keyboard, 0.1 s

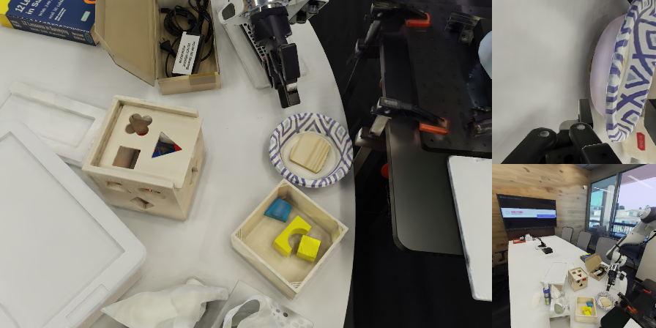R 82 627 454, 27 53 -80, 20 -85 -49, 43. Camera 680, 0 89 46, 100 0 0

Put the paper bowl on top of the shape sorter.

> x1
